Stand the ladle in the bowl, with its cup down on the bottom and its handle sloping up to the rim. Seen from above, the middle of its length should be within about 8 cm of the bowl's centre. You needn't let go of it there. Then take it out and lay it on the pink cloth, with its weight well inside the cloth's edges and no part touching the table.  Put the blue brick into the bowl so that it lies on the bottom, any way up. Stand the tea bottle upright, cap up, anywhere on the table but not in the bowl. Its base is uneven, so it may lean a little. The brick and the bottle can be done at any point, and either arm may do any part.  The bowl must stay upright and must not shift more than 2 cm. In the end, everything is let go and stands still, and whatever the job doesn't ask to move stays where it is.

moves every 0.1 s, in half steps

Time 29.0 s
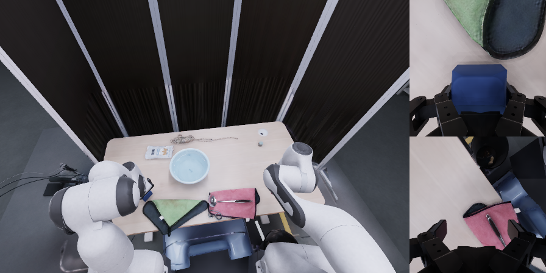C552 R591728347500600500451501413084e583631232 L409782360500600500441500419060e428630293

L501366492
L501362490
L504368486
L503398482
L501424480
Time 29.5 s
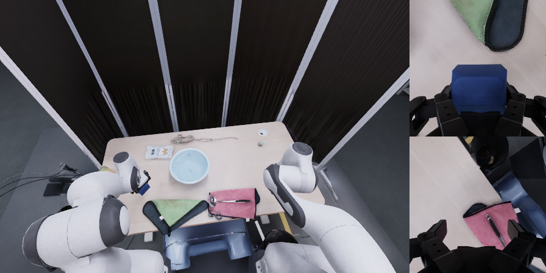C552 R591728347500600500451501413084e583631232 L410762362501600502440502420060e427625274

L497456477498496502490
L495476479495496503490
L493488479495496503490
L495492479495496503490
L495492479495494503490
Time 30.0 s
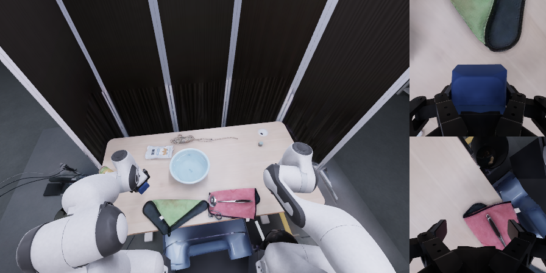C552 R591728347500600500451501413084e583631232 L410759361501600502440502420060e427624270

L495492479495494503490
L496492483
L500492488
L503496492
L505498495
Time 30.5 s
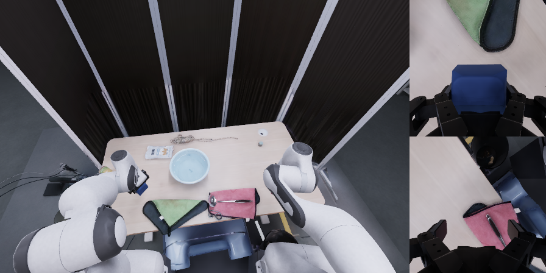C552 R591728347500600500451501413084e583631232 L409758359500600500442500418060e427624268

L505502497
L504502501
hold
hold
hold
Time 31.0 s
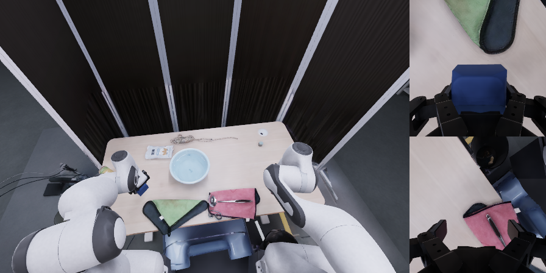C552 R591728347500600500451501413084e583631232 L409758359500600500442500418060e427624267

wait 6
L512500512
L525498520
L563494542
L594490562
L631488584
L653490597
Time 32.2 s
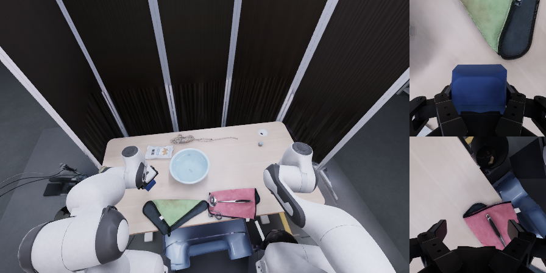C552 R591728347500600500451501413084e583631232 L422755366499600502441501419060e429624270

L666498605
L668508608494498497490
L668518610494498497490
L667528612492496497490
L662538609492496497490
